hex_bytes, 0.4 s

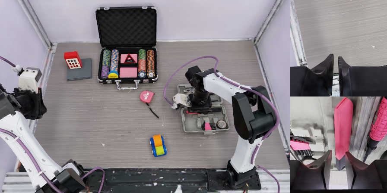R 242 930 455, 2 100 -4, -6 4 100, 23. L -372 697 357, 10 75 65, 99 0 -15, 10. Camera 971, -2 87 49, 100 2 0

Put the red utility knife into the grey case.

7FA804874800800800E95800800800800800800E58
